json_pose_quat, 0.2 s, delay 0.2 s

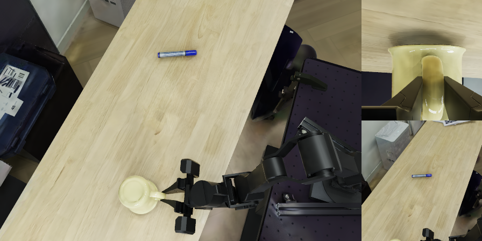R 430 182 61, 82 19 -55, -23 97 -2, 15. Camera 335 333 1057, 12 -35 -93, -95 -32 0
{"arm": {"position": [0.430, 0.182, 0.061], "rotation": [0.474, -0.107, 0.873, 0.048], "gripper": 0.015}}

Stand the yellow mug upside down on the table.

{"arm": {"position": [0.420, 0.179, 0.038], "rotation": [0.426, -0.106, 0.898, 0.043], "gripper": 0.029}}
